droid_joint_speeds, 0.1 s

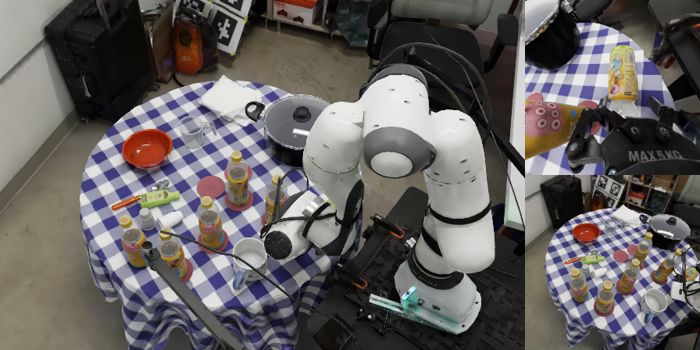R joints 34 22 -8 -151 -63 138 11, 330 32 28, 9 -66 -74, -96 14 -25, 84. Camera -29 715 1276, 38 -48 -79, -78 -63 0

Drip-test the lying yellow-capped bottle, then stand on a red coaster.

[0.01, 0.00, 0.00, 0.01, 0.01, 0.00, 0.00, 0.00]
